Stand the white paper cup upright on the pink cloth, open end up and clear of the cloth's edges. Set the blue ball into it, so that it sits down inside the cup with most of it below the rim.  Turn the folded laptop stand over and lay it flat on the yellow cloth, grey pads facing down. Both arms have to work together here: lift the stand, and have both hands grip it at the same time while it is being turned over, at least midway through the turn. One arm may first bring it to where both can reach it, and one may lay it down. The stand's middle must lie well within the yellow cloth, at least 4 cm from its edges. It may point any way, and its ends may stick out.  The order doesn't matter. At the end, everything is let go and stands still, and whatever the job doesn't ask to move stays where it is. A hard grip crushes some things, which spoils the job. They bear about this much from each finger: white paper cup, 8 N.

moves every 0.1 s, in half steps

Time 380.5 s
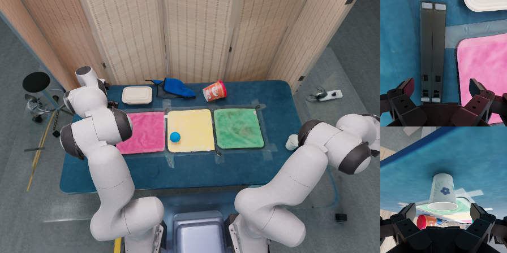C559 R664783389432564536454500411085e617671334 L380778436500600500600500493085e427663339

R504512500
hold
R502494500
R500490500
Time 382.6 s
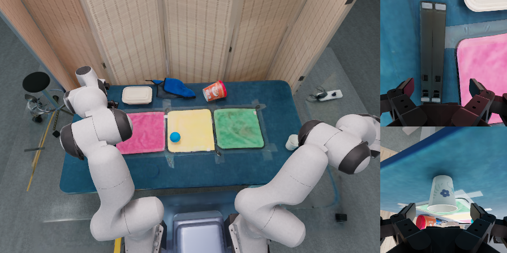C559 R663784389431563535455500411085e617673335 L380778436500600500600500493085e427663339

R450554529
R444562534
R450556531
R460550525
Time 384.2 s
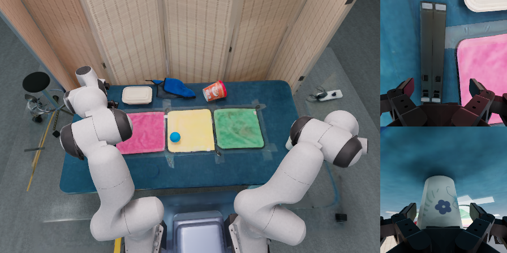C559 R647797396431563534454498411076e612673339 L380778436500600500600500493085e427663339

R507526509502498498484
R507524509
R507522509
R507520509
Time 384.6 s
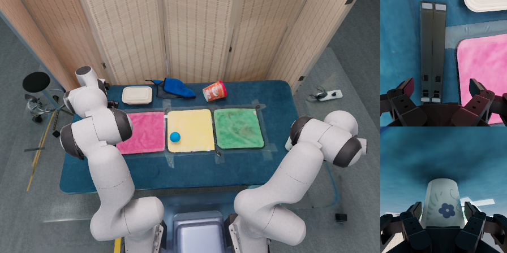C559 R647798396431563535454499411067e613674339 L380778436500600500600500493085e427663339

R507516509
R508510507
R506504506
R504498502
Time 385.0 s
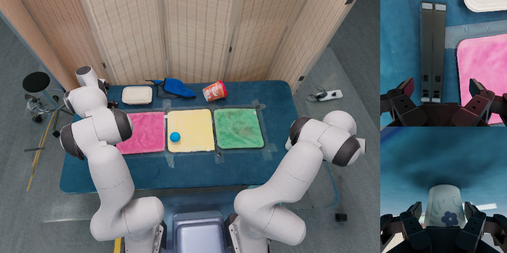C559 R648801397431564534455499411067e613676341 L380778436500600500600500493085e427663339

R502494500
R500494498
R498494498
R498494496
R498494496
R498494496
R498494498
R498494498
R498494498
R496494498
R496494498
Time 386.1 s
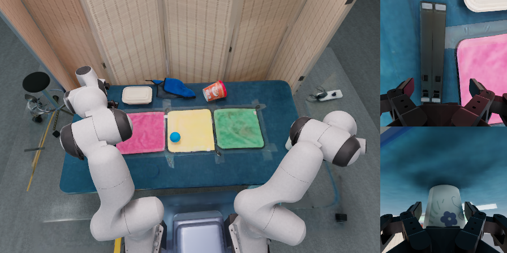C559 R648800397431564534455500411067e614676341 L380778436500600500600500493085e427663339

R496496500
R498496500
R498496500
R498496500
R498496500
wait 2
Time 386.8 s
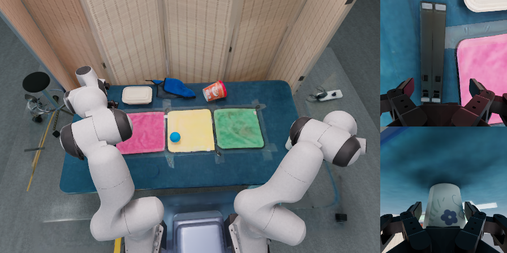C559 R648800397431564535455500411067e614676340 L380778436500600500600500493085e427663339

hold
hold
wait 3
R500480500
R500460498
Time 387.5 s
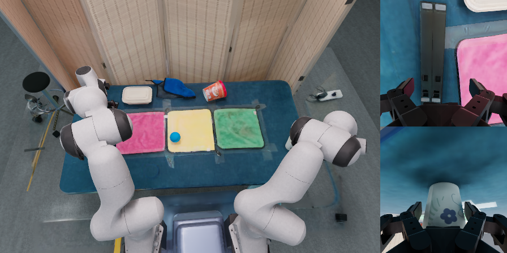C559 R648799397431563535455500411067e613675340 L380778436500600500600500493085e427663339

R500424498
R500396496
R478376497
R458366497
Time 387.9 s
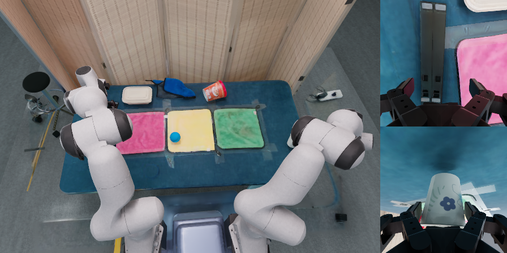C559 R648785399431563536455501411067e610668335 L380778436500600500600500493085e427663339

R428398497498496500500
R406434500496492500500
R394468501496490498500
R420496499494492498500
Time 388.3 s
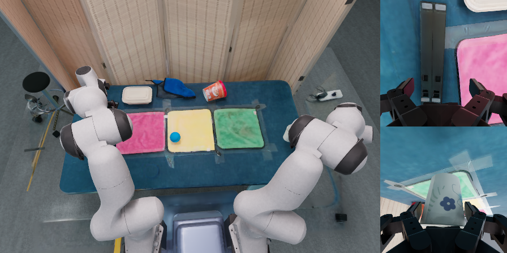C559 R637772400429561535457501410067e603658329 L380778436500600500600500493085e427663339

R424510501494492496500
R424512503494492496500
R417510507494492496500
R433506506496494496500
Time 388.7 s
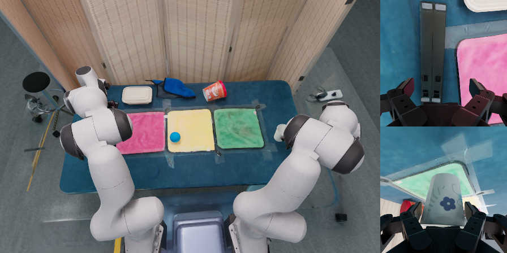C559 R625773401427561531461500408067e598655328 L380778436500600500600500493085e427663339

R429502507496494494500
R425500509496496494500
R415500510496496496500
R431500509
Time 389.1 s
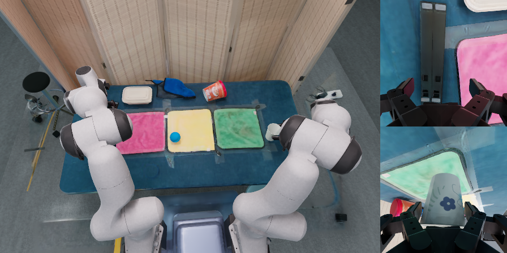C559 R612773402427562527466500406067e593652326 L380778436500600500600500493085e427663339

R429500511498498496500
R427502515500498496500
R417502519500498498500
R433502516
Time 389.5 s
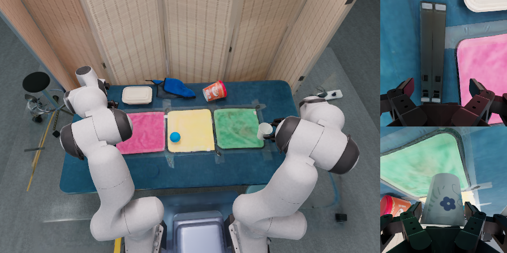C559 R600773403426563523469499405067e590650324 L380778436500600500600500493085e427663339

R429502517500500498500
R427500519500500498500
R416500521500498498500
R433500518
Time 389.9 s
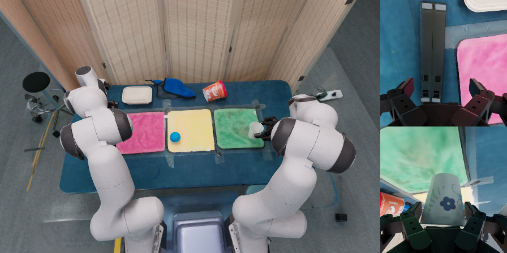C559 R588773405425563521473499404067e586649323 L380778436500600500600500493085e427664339

R429500519500500498500
R425500519500500498500
R416500521500498498500
R433500518
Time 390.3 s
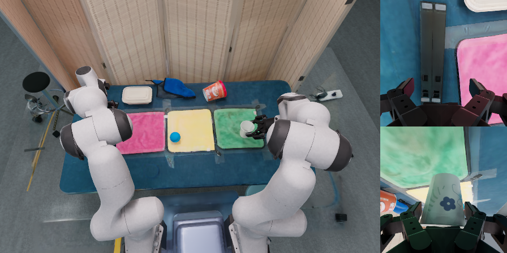C559 R576773407425563518476499403067e583648323 L380778436500600500600500493085e427664339

R429500519
R427500519500500498500
R416500521500498498500
R433500518
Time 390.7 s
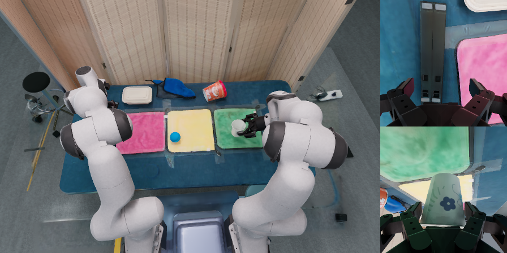C559 R565773408424564515480499402067e580647322 L380778436500600500600500493085e427664339

R429500519500500500500
R425500519500500500500
R414502520500500500500
R433502518
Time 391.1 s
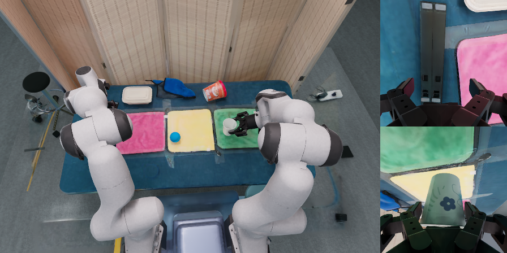C559 R553773410424563513482499402067e577647323 L380778436500600500600500493085e427664339

R427502519500500498500
R424502521500498498500
R414502522
R430502523500500500500
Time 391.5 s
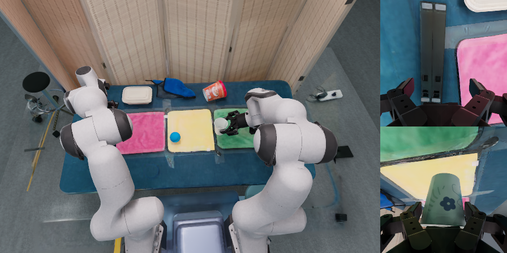C559 R541773411424564511486500401067e573647323 L380778436500600500600500493085e427664339

R426502525500498500500
R424502529
R414504534500498500500
R430506533
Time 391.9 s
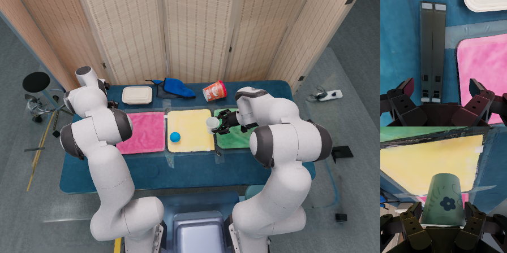C559 R532772411423564509488500401067e571647323 L380778436500600500600500493085e427664339

R424510535500498500500
R419514537500498500500
R409518538498498500500
R425522537
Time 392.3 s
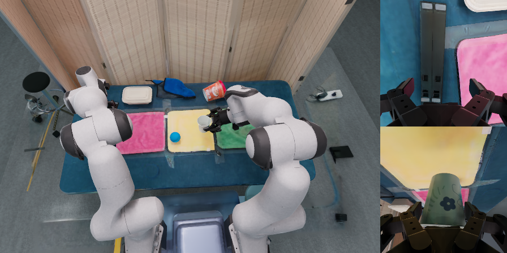C559 R519770413423564507492501400067e568648324 L380778436500600500600500493085e427664339

R421526539498498500500
R417526541498498500500
R407526542498498502500
R421526539
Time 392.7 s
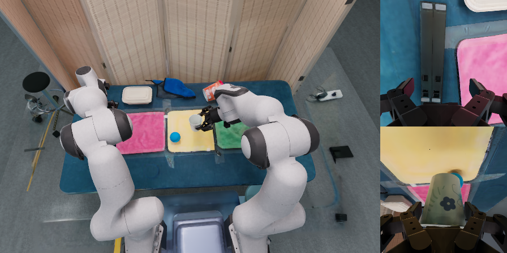C559 R507770415423564504495501400067e564649326 L380778436500600500600500493085e427664339

R417526539498498502500
R413526540498498500500
R405526542498498500500
R419526539
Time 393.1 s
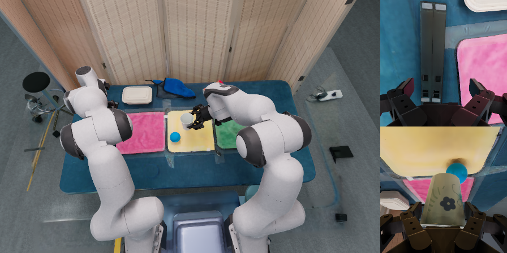C559 R497770416423564502498501400067e562651329 L380778436500600500600500493085e427664339

R415528537498498500500
R411528538498496500500
R403528540
R419528537498498500500
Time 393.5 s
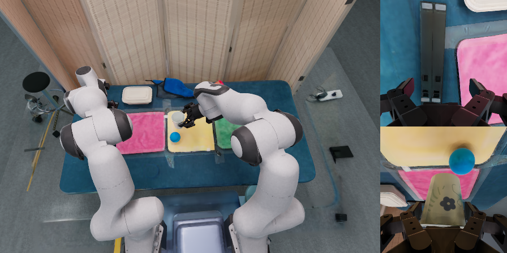C559 R484770419423564500501501400067e557654332 L380778436500600500600500493085e427664339

R418530535498496500500
R414532534498494500500
R405532538498494498500
R422532535498496496500
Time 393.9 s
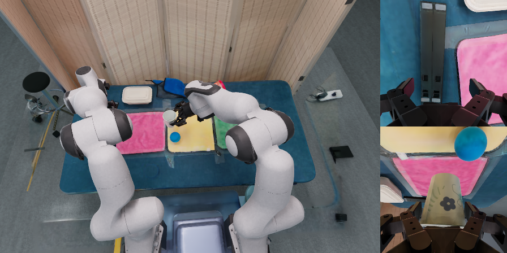C559 R474769420422563498504501400067e554657335 L380778436500600500600500493085e427664339

R416534535498494496500
R412536532498494496500
R404536534498494498500
R420538533498496498500
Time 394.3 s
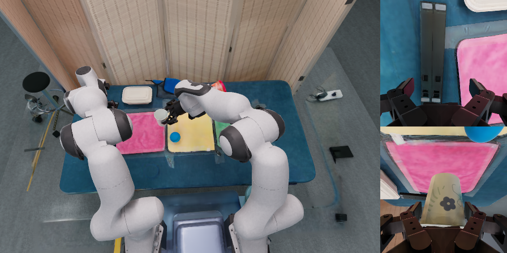C559 R460769422423563495507501400067e549662339 L380778436500600500600500493085e427664339

R418552533498494496500
R418564533498492496500
R410572534498492496500
R426568531498494498500
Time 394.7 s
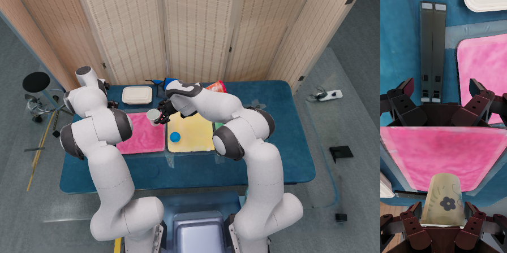C559 R450772424423563491511500401067e544668343 L380778436500600500600500493085e427664339

R438586528
R452598525
R462602524
R466598522
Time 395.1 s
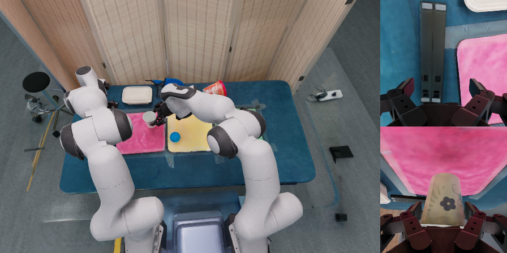C559 R444781425423563490512499401067e541675347 L380778436500600500600500493085e427664339

R471580518
R477572517
R481564515
R485560513504498496500
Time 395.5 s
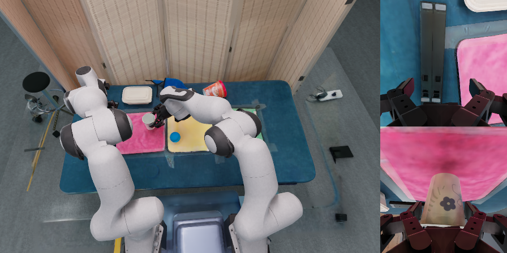C559 R442787426423563490511498401067e539680350 L380778436500600500600500493085e427664339

R487560511504496496500
R487558509504496496500
R487558507504496498500
R489560507506496498500
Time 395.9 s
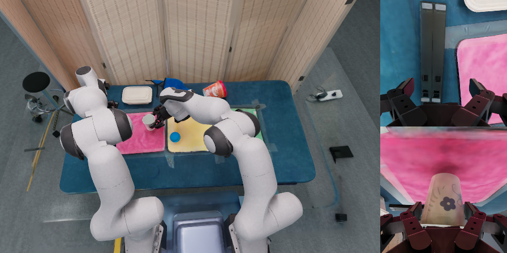C559 R442790427423563490511497401067e538682351 L380778436500600500600500493085e427664339

R489560507506496498500
R489552507506496498500
R489546509
R489540509
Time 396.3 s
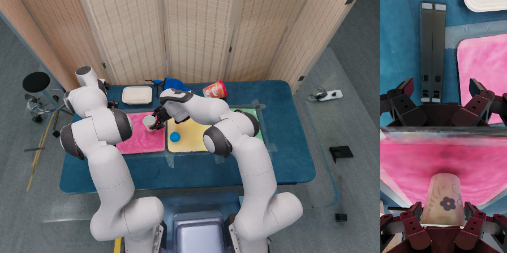C559 R442792427423564490511498401067e538684351 L380778436500600500600500493085e427664339

R489536509
R489536507
R489538507
R490536505
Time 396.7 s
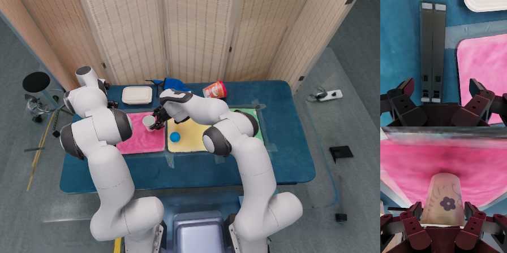C559 R442794427423564490512499401067e538685352 L380778436500600500600500493085e427664339

R492528505
R496516504
R500504504
R504494502
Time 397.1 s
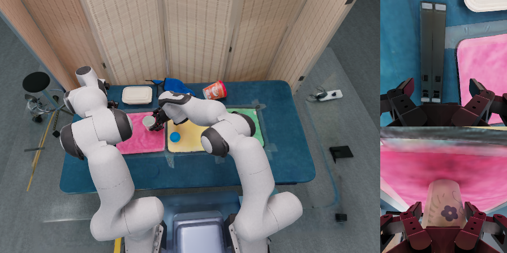C559 R440798427424564490512500401067e536689353 L380778436500600500600500493085e427664339

R506490500
R506492498
R504494494
R505494492
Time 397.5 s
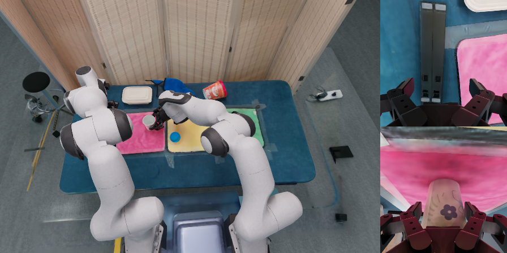C559 R440797429424564491512501401067e536689353 L380778436500600500600500493085e427664339

R503494492
R505494492
R505494492
R505496492
R505496492
R505498492
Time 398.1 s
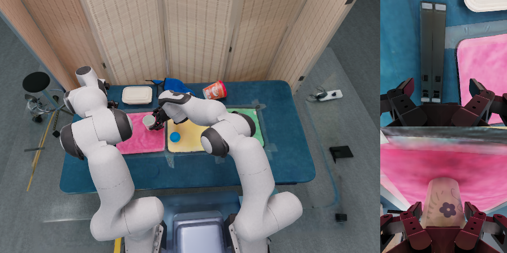C559 R441797428424564491512501401067e536688353 L380778436500600500600500493085e427664339

R502500494
hold
hold
hold
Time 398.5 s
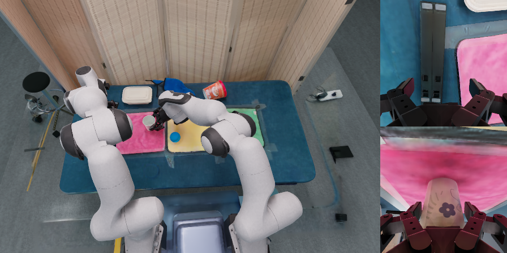C559 R441797427424564490513500401067e536688352 L380778436500600500600500493085e427664339

hold
hold
R500498502498502500518
R500498502498502500518
R500498502498502500516
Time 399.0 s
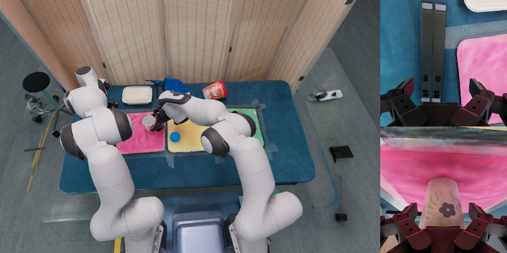C559 R441797427424564490513500401080e536688352 L380778436500600500600500493085e427664339

hold
R522482505 L496510498
R542466507 L492518495
R566450504 L488530493500502500500
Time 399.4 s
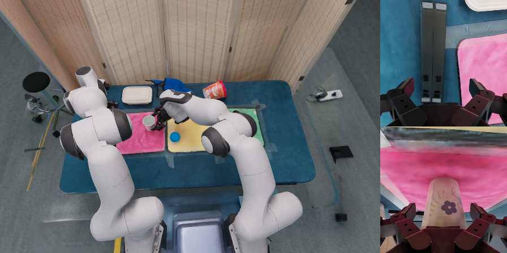C559 R442796428424564491512500401085e537687352 L380779436500600500600500493085e427664340

R582440499 L485540491
R569452495 L488534493
R563462480503496488500 L489542491500502498500
R558472470506496476500 L487548489
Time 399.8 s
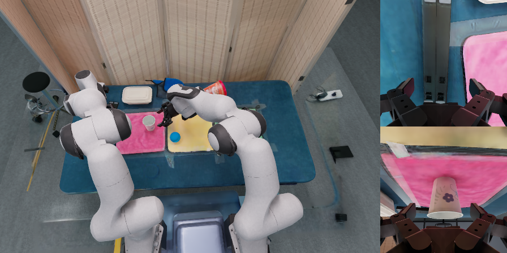C559 R454788429425566491511499401085e542678349 L377784435499600499600501491085e425666341

R553480457506496462500 L485554489500502498500
R553482451507498454500 L485558489
R552482447509500449500 L489556491502502498500
R550482443512500447500 L492552493
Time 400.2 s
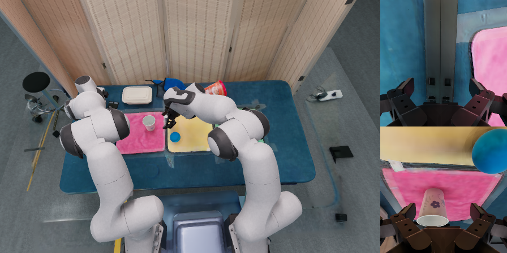C559 R462785423443581490513498401085e541669342 L374793433499600499599501490085e423670343

R552484443512500447500 L498544496
R552486445512500447500 L500540496
R554488447511500449500 L502536498
R549488453513500453500 L504534500
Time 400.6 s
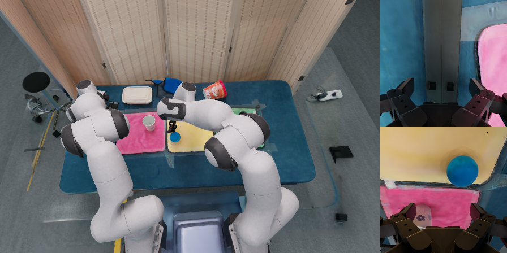C559 R471783415468595493513497401085e537661332 L373799432499600499599501489085e422672345

R534492464510500467500 L504526500
R528492470510500473500 L504522502
R524494476508498474500 L504520502
R521496479508498476500 L504518504
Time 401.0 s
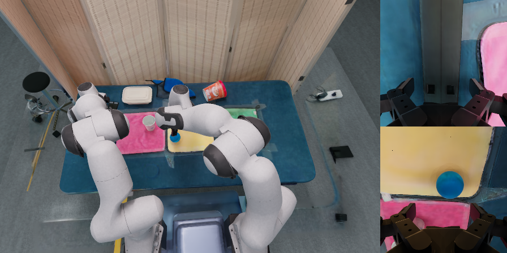C559 R476782411485599497512499401085e536658326 L373802432499600499599501489085e421674346

R515494481505498480500 L502516504
R509494483505498486500 L502514504
R507492484503498486500 L502514504
R507492484503496486500 L502516504
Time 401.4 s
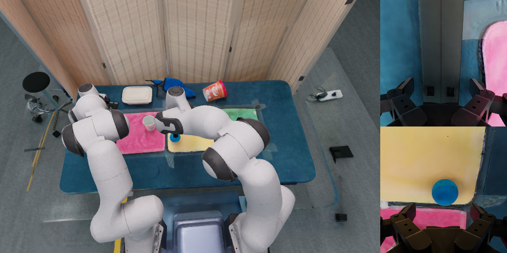C559 R479782408494600498512499401085e535657323 L373804432499600499599501489085e421675347

R507492484503496486500 L502518506
R505492484505496488500 L502518506
R499494488505498492500 L502514506
R495494492 L502510506
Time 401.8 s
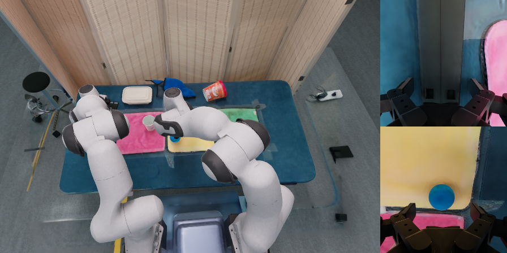C559 R481781407499600499512499401085e534656322 L373806431499600499599501489085e421676347

R492494495 L502506506
R492494497 L502502506
R492494497 L502502504
R492496497
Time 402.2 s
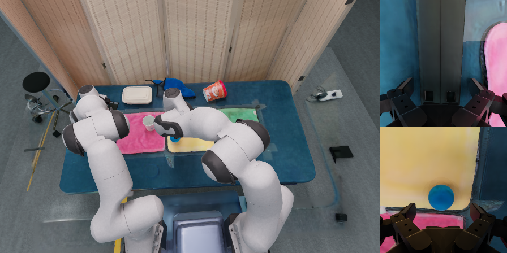C559 R481781407500600499512499401085e534656321 L373806432500600500599500490085e420676348

R492496497
R494498498
hold
hold
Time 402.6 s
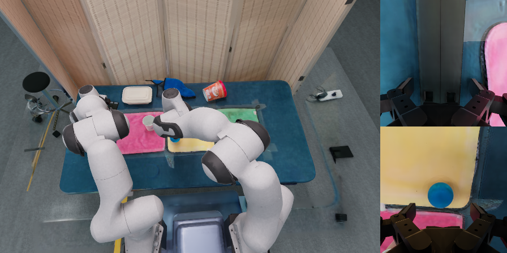C559 R480781406500600500513500401085e534656321 L373807432500600500599500490085e420677348

hold
hold
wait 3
R494530506
R489560507
